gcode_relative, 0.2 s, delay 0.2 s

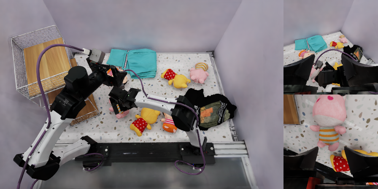R 233 117 103, 39 27 -88, 43 -90 -9, 88. L 270 119 430, 82 -55 -14, -52 -83 19, 89. Camera -150 6 980, 47 0 -88, -1 -100 -1

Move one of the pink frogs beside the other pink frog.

T1 G91 G1 X-0.8 Y-0.5 Z0.1 A0.0 B-0.1 C0.0 S88.6
